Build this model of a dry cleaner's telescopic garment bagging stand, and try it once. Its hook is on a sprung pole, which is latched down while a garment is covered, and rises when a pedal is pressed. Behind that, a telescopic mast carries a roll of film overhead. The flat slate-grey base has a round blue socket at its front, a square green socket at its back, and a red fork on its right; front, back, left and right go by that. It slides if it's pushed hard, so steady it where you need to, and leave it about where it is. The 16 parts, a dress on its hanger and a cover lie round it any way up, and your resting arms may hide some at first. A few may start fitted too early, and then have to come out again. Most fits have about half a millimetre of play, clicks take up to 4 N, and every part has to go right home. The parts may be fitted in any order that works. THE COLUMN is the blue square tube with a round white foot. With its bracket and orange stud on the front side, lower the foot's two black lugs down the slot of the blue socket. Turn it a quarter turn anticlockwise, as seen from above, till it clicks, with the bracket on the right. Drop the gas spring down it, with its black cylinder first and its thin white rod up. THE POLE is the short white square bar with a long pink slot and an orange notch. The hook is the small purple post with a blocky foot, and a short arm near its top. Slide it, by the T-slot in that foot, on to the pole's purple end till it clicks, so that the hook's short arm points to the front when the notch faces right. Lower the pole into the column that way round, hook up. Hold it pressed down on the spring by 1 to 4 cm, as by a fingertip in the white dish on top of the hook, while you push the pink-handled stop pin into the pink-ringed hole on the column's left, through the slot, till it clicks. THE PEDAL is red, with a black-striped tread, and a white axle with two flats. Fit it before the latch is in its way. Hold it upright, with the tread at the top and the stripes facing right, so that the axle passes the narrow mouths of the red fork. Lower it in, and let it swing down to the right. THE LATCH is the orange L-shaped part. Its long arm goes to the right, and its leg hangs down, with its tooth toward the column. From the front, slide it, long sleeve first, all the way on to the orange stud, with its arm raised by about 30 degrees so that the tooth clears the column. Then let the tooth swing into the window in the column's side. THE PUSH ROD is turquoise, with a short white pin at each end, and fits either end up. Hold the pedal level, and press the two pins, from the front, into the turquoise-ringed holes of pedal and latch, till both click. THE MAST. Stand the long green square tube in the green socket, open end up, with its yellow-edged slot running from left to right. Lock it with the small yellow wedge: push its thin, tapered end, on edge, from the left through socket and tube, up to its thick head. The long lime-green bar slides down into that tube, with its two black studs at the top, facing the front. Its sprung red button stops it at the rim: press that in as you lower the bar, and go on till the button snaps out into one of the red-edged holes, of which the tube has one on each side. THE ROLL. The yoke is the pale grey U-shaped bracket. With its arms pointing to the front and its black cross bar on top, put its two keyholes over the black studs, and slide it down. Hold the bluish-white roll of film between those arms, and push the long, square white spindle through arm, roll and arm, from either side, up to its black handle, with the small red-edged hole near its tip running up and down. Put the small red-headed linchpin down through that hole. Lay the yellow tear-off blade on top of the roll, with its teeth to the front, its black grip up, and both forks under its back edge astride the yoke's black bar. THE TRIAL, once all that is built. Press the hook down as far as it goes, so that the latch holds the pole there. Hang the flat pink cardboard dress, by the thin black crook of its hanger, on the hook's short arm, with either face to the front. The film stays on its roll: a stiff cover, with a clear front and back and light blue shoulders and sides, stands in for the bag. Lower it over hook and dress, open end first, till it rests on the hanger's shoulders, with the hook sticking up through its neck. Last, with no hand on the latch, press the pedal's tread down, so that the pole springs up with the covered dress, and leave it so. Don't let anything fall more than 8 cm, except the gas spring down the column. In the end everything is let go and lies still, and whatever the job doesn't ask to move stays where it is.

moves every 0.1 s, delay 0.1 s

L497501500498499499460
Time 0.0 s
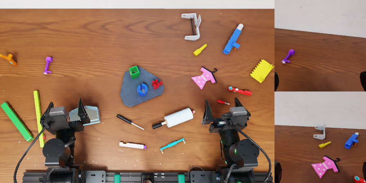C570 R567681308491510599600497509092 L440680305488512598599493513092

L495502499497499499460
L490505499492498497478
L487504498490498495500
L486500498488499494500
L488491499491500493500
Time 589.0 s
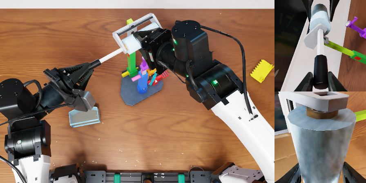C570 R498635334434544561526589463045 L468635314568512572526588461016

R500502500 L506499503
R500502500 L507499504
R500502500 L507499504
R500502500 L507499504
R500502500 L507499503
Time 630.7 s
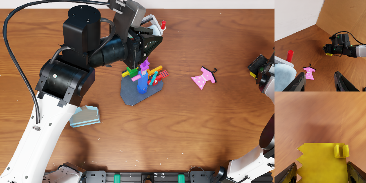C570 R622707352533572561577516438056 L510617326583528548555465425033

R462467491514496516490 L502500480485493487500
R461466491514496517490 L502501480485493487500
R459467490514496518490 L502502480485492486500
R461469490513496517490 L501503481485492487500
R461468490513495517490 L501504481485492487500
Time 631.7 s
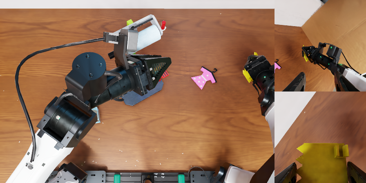C570 R601683344506558581565560453056 L515617310584516552546428448033

R458471487511494518490 L499509485486491487500
R456471486511494518490 L499511486486491486500
R459472487511494517490 L499513487486491488500
R459471487511494518490 L502512493487491489500
R459471486512494518490 L506511498489492490500
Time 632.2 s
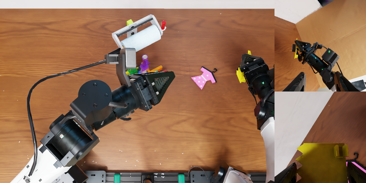C570 R588672339492546589554577465056 L517619302583511555536414463033

R461473486511494517490 L506512501491493492500
R461471486511495518490 L506512504493494495500
R461471485510495519490 L507511507495495497500
R463474485509495518490 L507511508496497499500
R464474485510495518490 L505512506496498500500
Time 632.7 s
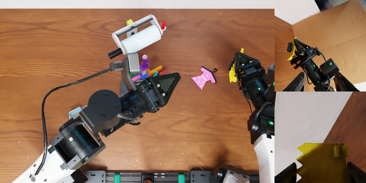C570 R576660335481529594539590480056 L520620302581507559529409471033

R463474484510495518490 L502509503
R466477484509495517490 L500506501
R468475484509496518490 L500505501
R469475485509497518490 L500505501
R472478486508498517490 L500505501
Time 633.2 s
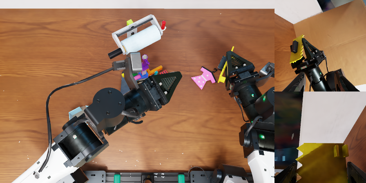C570 R562649330470511595522598496056 L521621303580509559529408474033

R473476485508499518490 L500506501
R474476485508499518490 L500505500
R477477486508499517490 L500503500
R478477486508500517490
R477477486508500518490
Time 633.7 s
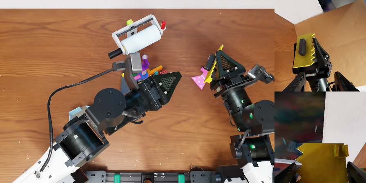C570 R549637325464492593502600510056 L521622304580509560530408475033

R479479486507500517490
R485482488506502515490
R489486490505502513490
R491489491504502511490
R493492492503502510490
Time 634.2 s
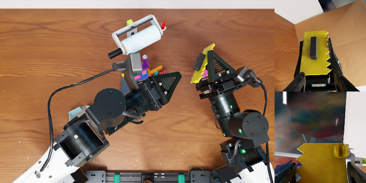C570 R539626319464474590484596521056 L521623304580509560530408475033

R494496494502501508490
R496499496501501506490
R496500496501500505490
R494499495502499505490
R493498494502499505490
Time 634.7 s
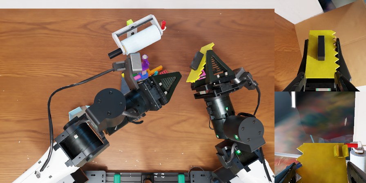C570 R537622318468467589476594526056 L521623304580509560530408475033

R492499494501499504490
R494500495501499503490
R497500495
R499501495
R498501495
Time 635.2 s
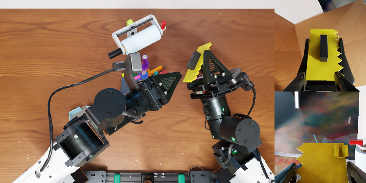C570 R535621318469465588473592527056 L521623304580509560530408475033

R498501495
R498501495
R498502496
R499502498
hold
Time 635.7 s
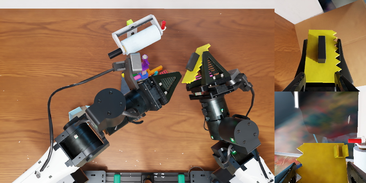C570 R534622317468465588473592526056 L521623304580509560530408475033

hold
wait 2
L503500502
L505500504501500501500
L510501508
L514502513502499502500
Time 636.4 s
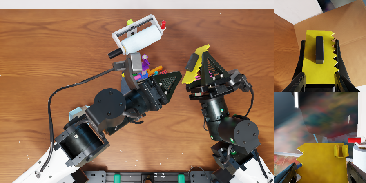C570 R534622317468465588472592526056 L522622304580509560529408474033

L516500514502499502500
L514495512503499501500
L509490509503499500500
L507485508504499499500
L507484508504499499500
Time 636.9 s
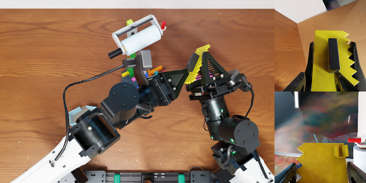C570 R535622317468465588472592526056 L526627308580512559532409475033

L508485509503499499500
R497500499 L509485509503499498500
R495500498 L509485510503499498500
R493500498500496499490 L508485510503499498500
R492500497500495498490 L507486509503498499500
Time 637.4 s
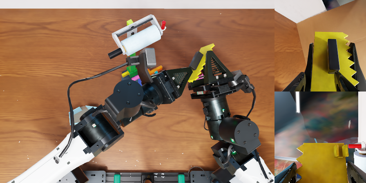C570 R537622318473465590472592527056 L529627309580512559532409475033

R490499496501494498490 L506486509503498499500
R488499496501494498490 L505486509503498498500
R487500497501494497490 L504487509503498498500
R487500496501493497490 L503487509503498499500
R486500496501493497490 L503487509503498499500
